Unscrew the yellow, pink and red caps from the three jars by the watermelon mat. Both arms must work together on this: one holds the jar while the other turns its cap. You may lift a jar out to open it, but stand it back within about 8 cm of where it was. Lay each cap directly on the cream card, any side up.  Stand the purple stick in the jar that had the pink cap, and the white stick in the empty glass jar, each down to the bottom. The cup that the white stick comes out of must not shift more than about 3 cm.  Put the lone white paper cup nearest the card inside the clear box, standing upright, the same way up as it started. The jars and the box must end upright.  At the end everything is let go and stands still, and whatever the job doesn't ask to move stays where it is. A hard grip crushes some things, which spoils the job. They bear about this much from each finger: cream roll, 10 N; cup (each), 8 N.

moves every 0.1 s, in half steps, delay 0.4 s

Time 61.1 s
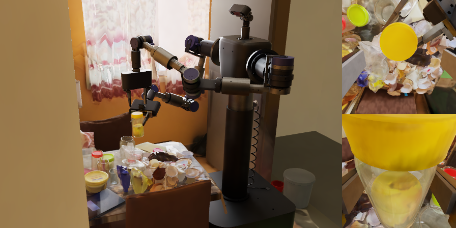C520 R458671682476534409403500526059e538687801 L460647685500600500587500549078e526599639

L500538500
L500524500e500504489
L500516500e498496487
L501508498
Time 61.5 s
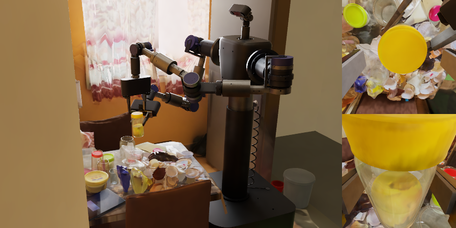C520 R458671682476534409403500526059e538687801 L459656685500600500587500549078e526603638

hold
hold
hold
L500500500500500500495
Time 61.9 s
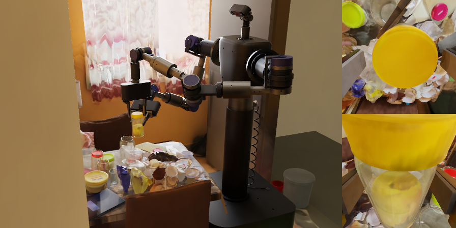C520 R458671682476534409403500526059e538687801 L458661685500600500587500549078e527605637

L500500500500500500495
L500500500500500500491
L500500500500500500491
L500500500500500500491
L500500500500500500491
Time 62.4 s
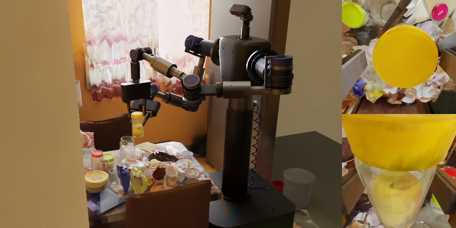C520 R458671682476534409403500526059e538687801 L458661685500600500587500549074e527605637

L500500500500500500491
L500500500500500500491
L500500500500500500495
L500500500500500500495
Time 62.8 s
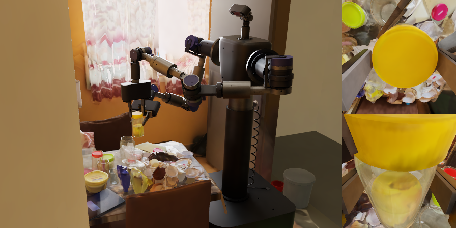C520 R458671682476534409403500526059e538687801 L458661685500600500587500549062e527605637

L500500500500500500495
L500500500500500500506
hold
hold
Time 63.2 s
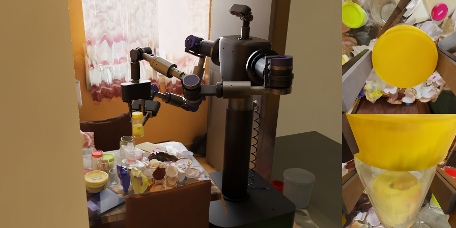C520 R458671682476534409403500526059e538687801 L458661685500600500587500549061e527605637

L500500500500488500500
L500500500500474500500
L500500500500448500500
L500498500500426500500
L500498500500418500500
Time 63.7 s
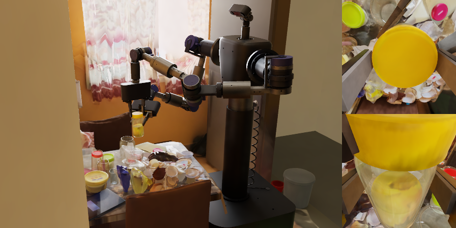C520 R458671682476534409403500526059e538687801 L458661685500600500586500550061e527605637

L498500499500414500500
L498500499500412500500
L500500500500412500500
L500500500500414500500
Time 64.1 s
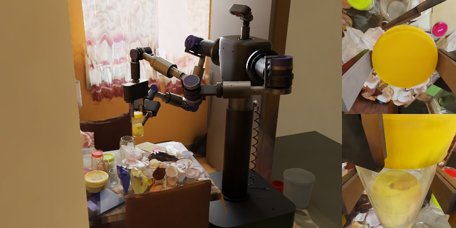C520 R458671682475533409403500526059e538687801 L458660685500600500555500583061e527606637

L500498500500412500500
L500498500500412500500
L500496500500414500500
L500494500500420500500
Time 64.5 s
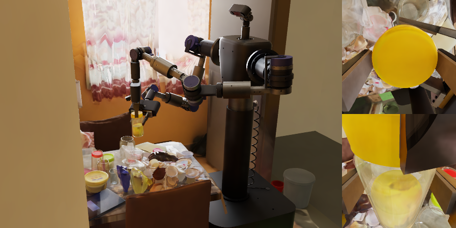C520 R458671682475534409403499526059e538687801 L458660685501600500489500599061e527607638

L500492500498424499500
L500490500498458499500
L500488500500494500500e495484490
L500492500e497486486
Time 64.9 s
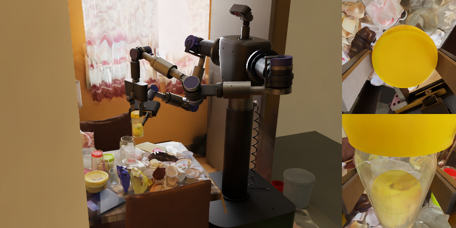C520 R458672682475534409403500526059e538687801 L458660685500600501428500569061e527607639

hold
hold
hold
hold
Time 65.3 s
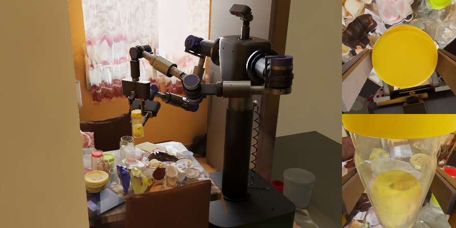C520 R458672682476534409403500526059e538687801 L459658685501600501412501548061e527606639

L500488500
L500476500
R486500510 L525474524501494503500
R470500519 L553474549503490503500
R433500538 L577500575505488504500
R404498555 L593522591506482506500e511562500
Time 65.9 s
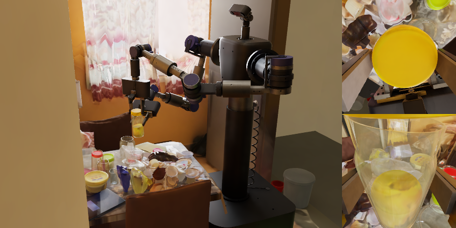C520 R458672682475534409403500526059e537687801 L458656685500600501412500548061e527605639

R387498565 L575562593507484505500e517566511
R382498568 L555596590507486505500
R384512569 L526620580505488504500
R386526567 L506634570503492503500
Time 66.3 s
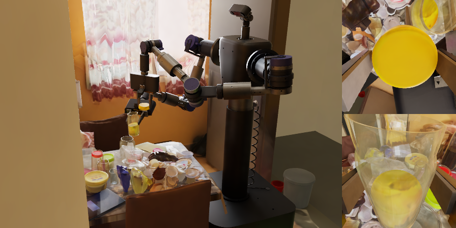C520 R449672687476534409403500525059e531686803 L470653697496600504408495538061e528611639

R429566544 L500638566503490503500
R468598523 L500638566504490501500
R495618509 L500638564504492501500e524520545
R503618503 L500636564501492503500e503476537
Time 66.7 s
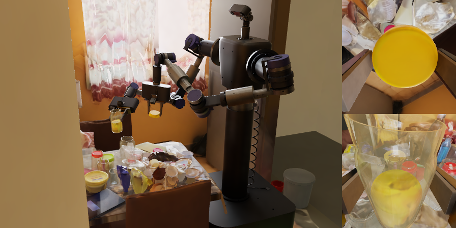C520 R424674702476534409403499526059e516683809 L480674715493599507404491528061e533625644

R508610501 L500616542501494503500
R506600500 L495592519
R502564501 L500572506e492460523
R502532501 L498548499
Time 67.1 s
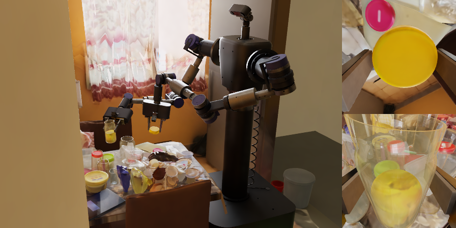C520 R416694707475534409403498526059e515683812 L479705729490599509403489520061e539632653

R500516500 L497528497
R500508500 L499514497
L500506500e496484505
Le496486505
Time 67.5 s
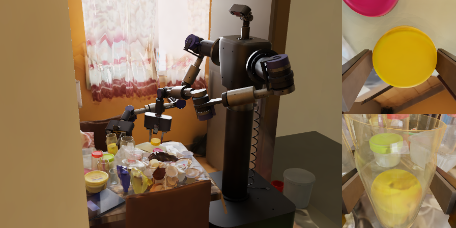C520 R418713707476534409403500526059e518684811 L480724734489599510403488519061e538626659

R500500500500500500520 L498498499500498500514
R500500500500500500520 L499498502500498500509
R500500500500500500506
hold
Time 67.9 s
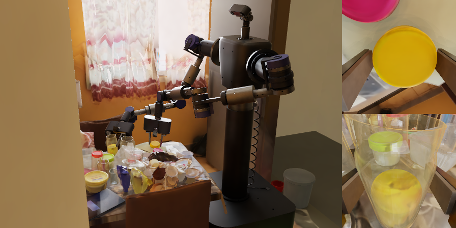C520 R417714707476534409403500526059e518684811 L479727734489599509402488518061e538623660

hold
hold
hold
hold
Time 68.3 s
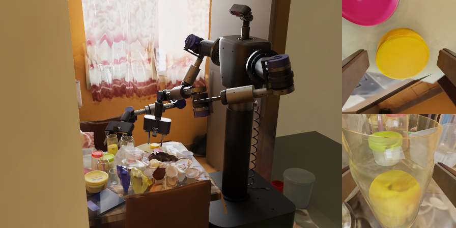C520 R417714707476534409403500526078e518684811 L479726734489599509402487517071e537622660

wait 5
R501492504 L501490498
R502486511 L501478496
R508470526 L503448492500502500508
R510456538 L504422489497506501508
R509448539499500502500 L498390470493518508500
R511442540497498503500 L495366456489528513500
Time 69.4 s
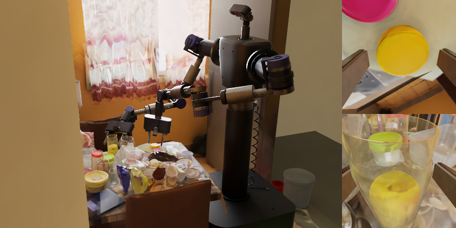C520 R418713707476534409403500526078e518685812 L479725734489599510402487518071e536621659

R509432533489494502500 L481362442488536517500e472434424
R508424526482492504500 L476366438487540519500e479446424
R505420521479492505500 L458404423484544520500
R506420519480492503500 L438440412481550523500
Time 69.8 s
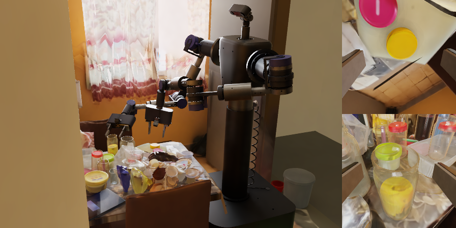C520 R420702714476533409403500526078e520686817 L481706730487599507405485527078e530610649

R505424517480492503500 L426472405481550523500
R505428517482492504500 L420494403482550521500e499516415
R502450511488494504500 L420500403481548523500e505530410
R502470507493496502500 L421504401482548521500
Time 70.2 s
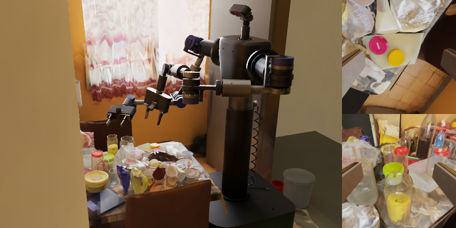C520 R421686720480519404402500520078e519686820 L474682715474597503423478559078e526598633

R501486504 L418504402482550521500
Re502500490 L416504402483548524500
Re502500488 L419504401482548521500e524530409
L421504401482550521500e529536413
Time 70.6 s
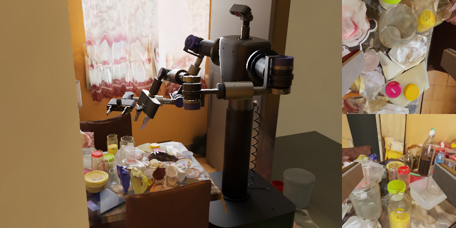C520 R423673723485508401401499515078e517685820 L456679695458591502456478587078e526598614

L415512405484548522500
L409516405484548522500
L417536447489530513500
L424554485496510505500e490546545
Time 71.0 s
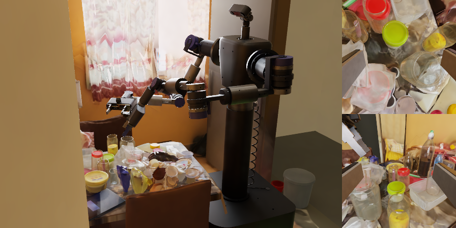C520 R422672724485507401401500515078e517685819 L439680674445583509498488599078e529601596

L450546508499506502500e491544548
L473534511
L490516505
L499502504
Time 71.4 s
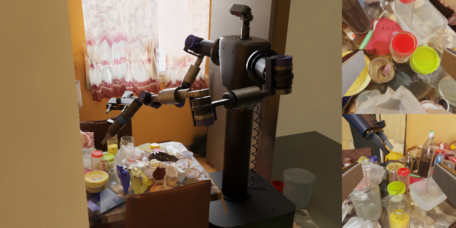C520 R422672724485507401401500515078e517685819 L419685658438577517526500596078e532605588

hold
hold
hold
R516500486 L495514502
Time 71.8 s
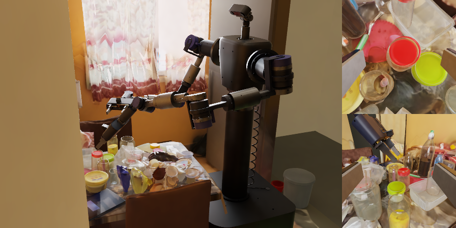C520 R422672724485507401401500515078e517685819 L413691660438577518528500596078e531611595

R532498476 L492528505
R565498449 L485550512
R592498429 L477566517
R606498417 L477558517
R607496415 L479542511
R606496417 L485528507
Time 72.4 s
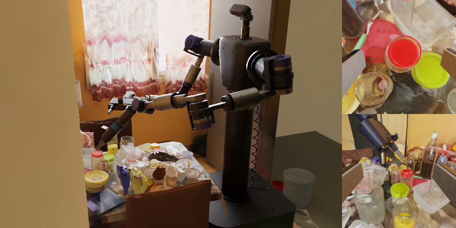C520 R427671720485507401401499515078e521686817 L412695661438576518528500596078e531613598

R603496420e588498457 L490518505e504522529
R574498442e561496471 L496508505e503516514
R545498465 L501502503
R518500485
